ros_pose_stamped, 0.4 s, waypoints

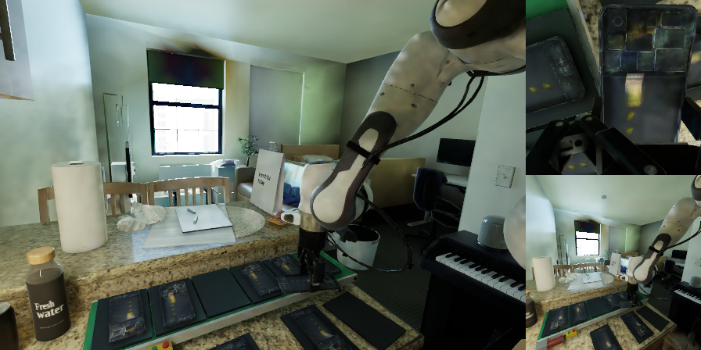R 481 27 111, 1 0 -100, -95 31 -1, 76. Camera -20 470 547, 85 -48 -20, -48 -87 4
pose: {position: {x: 0.4809, y: 0.0268, z: 0.1109}, orientation: {x: -0.588, y: 0.809, z: -0.002, w: 0.002}}
gripper: {position: 0.0757}

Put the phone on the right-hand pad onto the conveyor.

pose: {position: {x: 0.5613, y: 0.1299, z: 0.1042}, orientation: {x: -0.883, y: 0.469, z: 0.002, w: -0.001}}
gripper: {position: 0.0623}
